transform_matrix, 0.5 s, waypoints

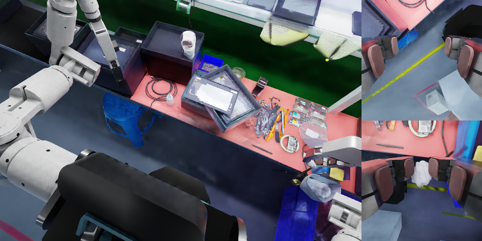R 457 -507 186, 4 9 -100, 6 -99 -8, 32. L 439 443 299, -8 -1 -100, -64 -77 6, 102. Camera 71 -46 1025, 35 16 -92, 41 -91 0
right matrix: 0.997 0.064 0.037 0.457 0.061 -0.994 0.086 -0.507 0.042 -0.083 -0.996 0.186; gripper: 0.032
left matrix: 0.764 -0.641 -0.078 0.439 -0.643 -0.766 -0.012 0.443 -0.052 0.059 -0.997 0.299; gripper: 0.102

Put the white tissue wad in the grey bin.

right matrix: 0.992 -0.123 0.004 0.416 -0.123 -0.992 0.000 -0.635 0.004 0.000 -1.000 0.140
left matrix: 0.764 -0.641 -0.078 0.439 -0.643 -0.766 -0.012 0.443 -0.052 0.060 -0.997 0.299
